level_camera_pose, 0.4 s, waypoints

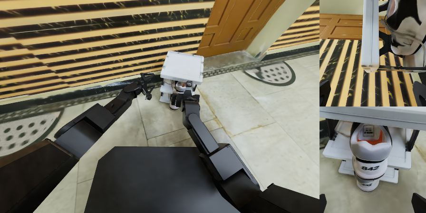R 147 487 356, 5 61 79, 100 0 -6, 98. L -36 470 465, 81 0 59, 0 100 0, 98. Base. Camera 780, 1 86 51, 100 -2 0
R537622339505561579600500494098 L491618366581500559500600500098 B500500500

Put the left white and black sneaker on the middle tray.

done
